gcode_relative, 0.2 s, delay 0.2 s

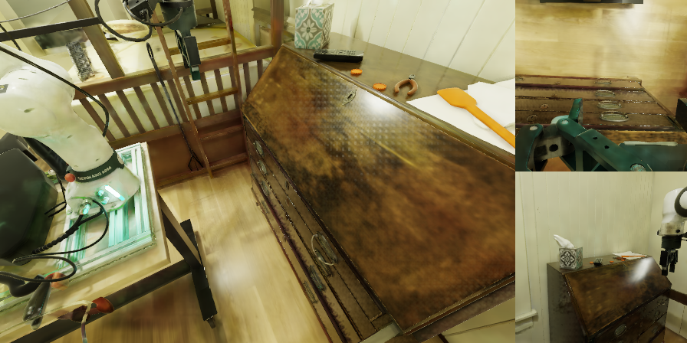R 347 2 321, -9 5 -99, 1 100 5, 88. Camera 261 -635 536, 25 65 -72, 89 -44 -9

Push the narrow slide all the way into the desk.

G91 G1 X1.6 Y-28.4 Z-8.4 A-0.4 B-1.0 C-3.1 S88.1
